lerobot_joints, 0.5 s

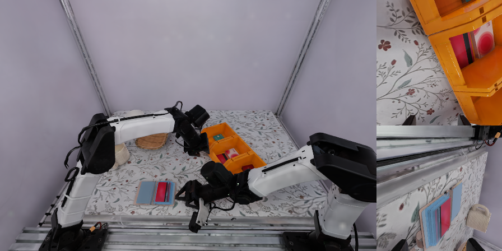R joints 69 104 46 20 -15 -100, 119 39 68, 4 81 -59, 3 59 81, 56. L joints -52 128 113 -49 10 -55, 307 -42 115, 13 -44 -89, -3 -90 44, 40. Camera -169 8 666, 77 2 -64, 2 -100 -1
{"right_j1.pos": 69.2, "right_j2.pos": 103.9, "right_j3.pos": 46.1, "right_j4.pos": 20.1, "right_j5.pos": -14.7, "right_j6.pos": -100.5, "right_grip.pos": 63, "left_j1.pos": -51.7, "left_j2.pos": 128.4, "left_j3.pos": 112.7, "left_j4.pos": -49.1, "left_j5.pos": 10.0, "left_j6.pos": -54.8, "left_grip.pos": 45}

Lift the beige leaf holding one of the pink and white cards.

{"right_j1.pos": 69.2, "right_j2.pos": 103.9, "right_j3.pos": 46.1, "right_j4.pos": 20.1, "right_j5.pos": -14.7, "right_j6.pos": -100.5, "right_grip.pos": 61, "left_j1.pos": -50.6, "left_j2.pos": 118.7, "left_j3.pos": 102.7, "left_j4.pos": -60.9, "left_j5.pos": 5.4, "left_j6.pos": -51.7, "left_grip.pos": 65}
